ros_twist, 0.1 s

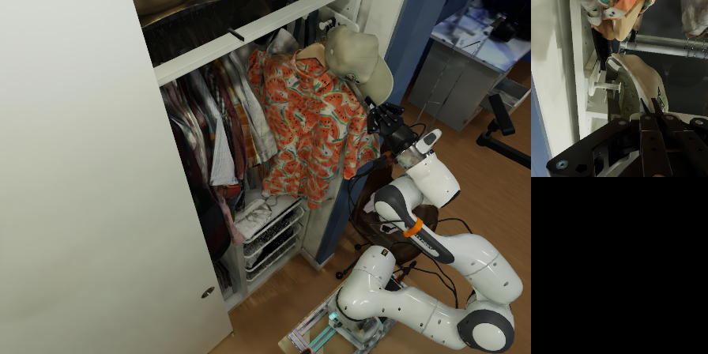R 307 -215 755, 95 -6 31, 9 99 -8, 3. Camera -71 483 1409, 45 -37 -81, -64 -77 0

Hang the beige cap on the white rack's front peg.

twist: {linear: {x: 0.052, y: 0.023, z: -0.058}, angular: {x: 0.08, y: 0.10, z: -0.18}}
gripper: {position: 0.000}
